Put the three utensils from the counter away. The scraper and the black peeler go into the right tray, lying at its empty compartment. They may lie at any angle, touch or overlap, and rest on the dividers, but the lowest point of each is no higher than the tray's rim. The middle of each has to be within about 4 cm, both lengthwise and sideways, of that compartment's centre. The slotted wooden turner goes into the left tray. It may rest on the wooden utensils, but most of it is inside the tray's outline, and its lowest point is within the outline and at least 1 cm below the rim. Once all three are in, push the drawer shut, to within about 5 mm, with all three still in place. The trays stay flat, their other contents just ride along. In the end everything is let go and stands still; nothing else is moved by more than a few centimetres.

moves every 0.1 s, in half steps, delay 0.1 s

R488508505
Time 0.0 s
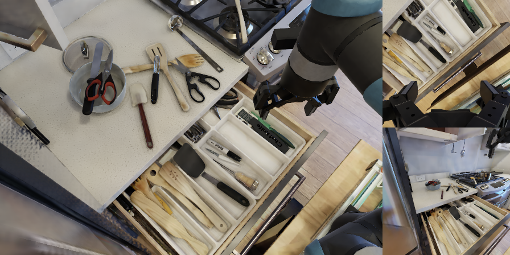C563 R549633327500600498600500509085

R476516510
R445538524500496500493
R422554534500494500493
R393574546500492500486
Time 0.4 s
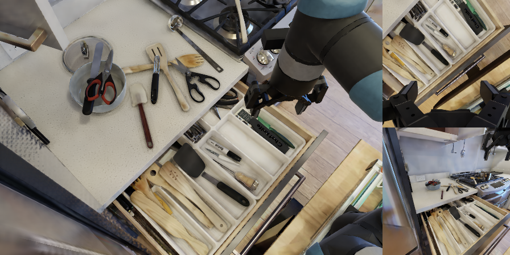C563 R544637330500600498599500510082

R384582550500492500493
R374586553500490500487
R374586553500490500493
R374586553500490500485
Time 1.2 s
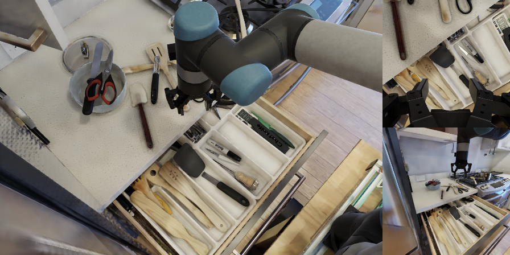C563 R501666349500600499598500521053

R379594551500490500493
R382596549500494500494
R384598550
R401590540500496500500
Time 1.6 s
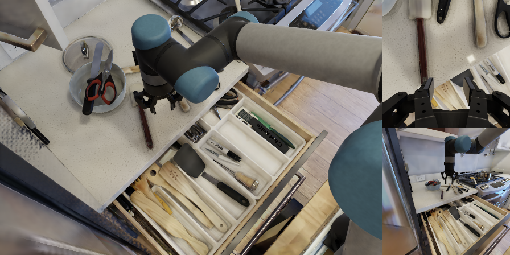C563 R479683359500600500596500526042

R415580534
R446558520
R463540514
R487520502
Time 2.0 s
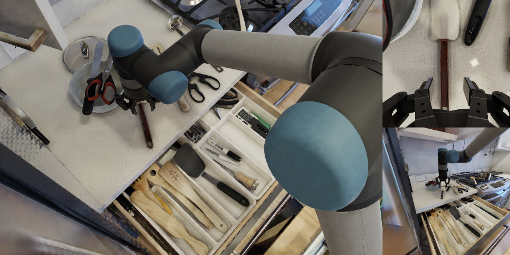C563 R465695365500600500596500528042

R492510498
R499504496
R499504496
R501504496
R501504496
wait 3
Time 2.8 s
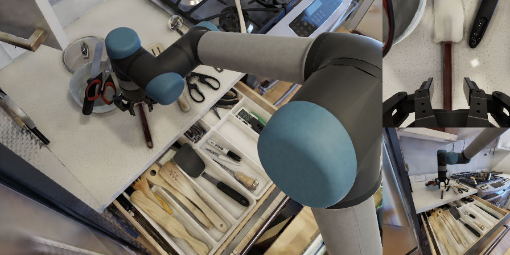C563 R464697366500600500596500528042

hold
R499516502
R497530503
R496548505
R497554503
R499548502
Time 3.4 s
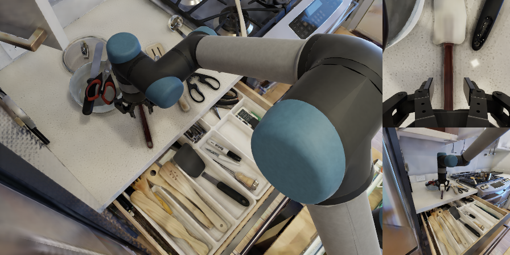C563 R463702366500600500596500528042

R499536502
R502522501
R502516501
R502506501
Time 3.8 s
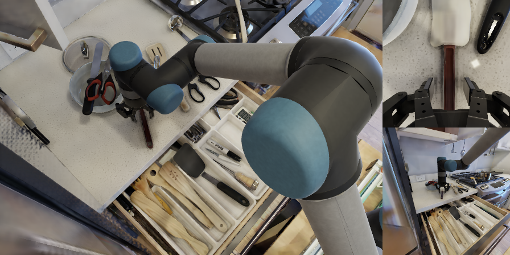C563 R463709366500600500596500528042

hold
hold
hold
R499500502500500500460
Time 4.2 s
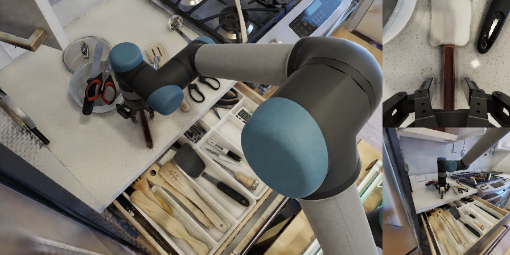C563 R463709366500600500596500528042

R499500502500500500460
R499500502500500500460
R499500502500500500474
R499500502500500500484
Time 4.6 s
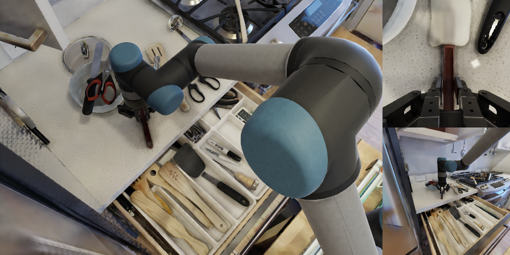C563 R463709366500600500596500528017

R499500502500500500484
R502500501500500500484
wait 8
R501488498
R502476499
R521450483
R537432471
R579432464502492501490
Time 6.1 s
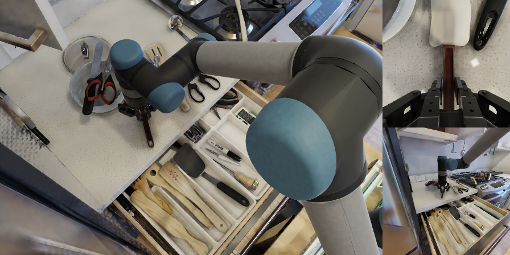C563 R465705365500600499596500528017

R609446469502484501490
R642470478502476501490
R650484485502472501490
R657496491502472501490
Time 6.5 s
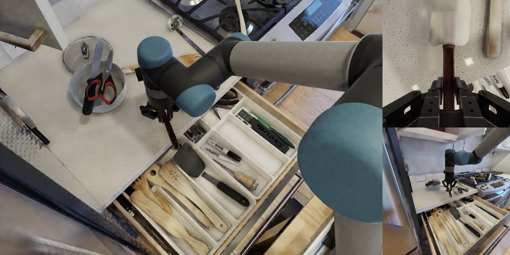C563 R486697359501600500593500538017

R657496491502472501490
R659494491499472502490
R657494491499472502490
R657496491501472502490
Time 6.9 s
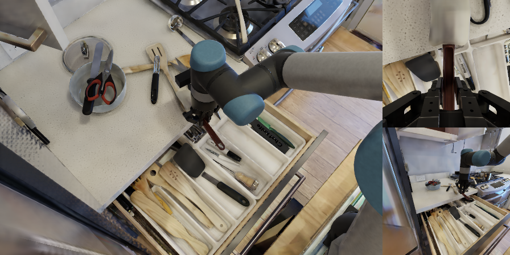C563 R514697357501600499584500554017

R657498491502472501490
R650516491502468501490
R643532493502466501490
R610574494502478501490
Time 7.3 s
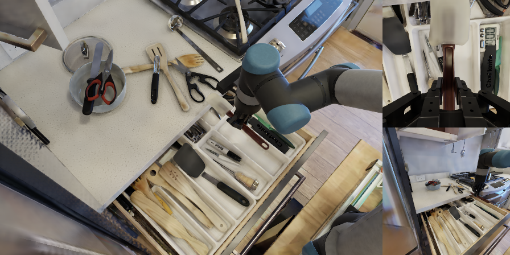C563 R542699355500600499573500568017

R584600497502490501490
R540614499
R521608500
R502578501
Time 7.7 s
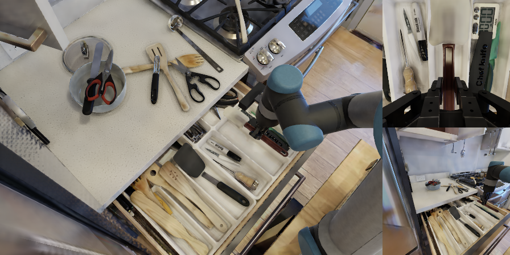C563 R556716354500600500568500573017

R502554501
R499522502
R500510500
hold
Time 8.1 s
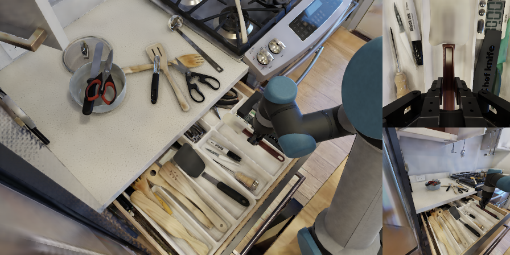C563 R556725354500600500568500573017

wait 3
R499510502
R499522502
R499554502
R499578502
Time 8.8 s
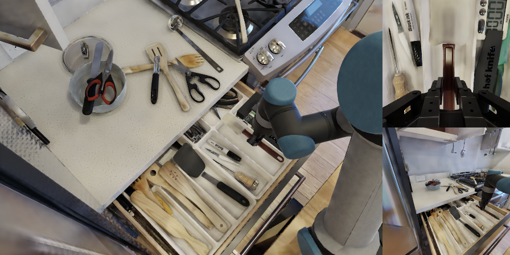C563 R556728354500600500568500573017

R502586501
R501576502
R499556502
R499542502
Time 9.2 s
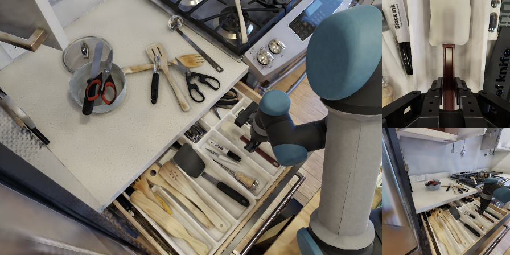C563 R556742354500600500568500573017

R500526500
R499518502
R498510501500500500514
R498504501500500500509
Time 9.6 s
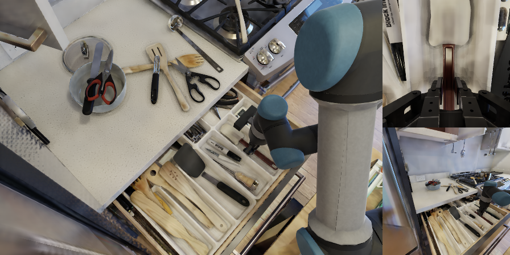C563 R556747354500600500568500573017

R499500502500500500509
hold
hold
hold
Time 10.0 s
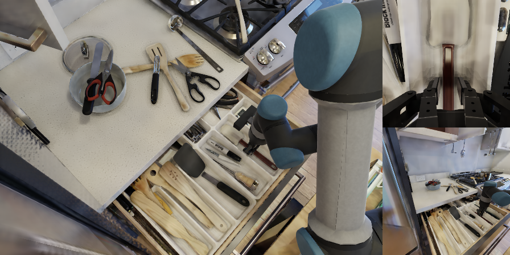C563 R556747354500600500568500573025

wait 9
R498488499
R498474499
R498438499
R501412498
R498376501
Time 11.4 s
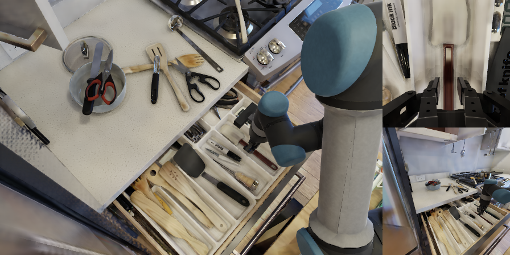C563 R556740354500600500568500573025

R493358504
R478348512
R465350519
R438368534502504501500
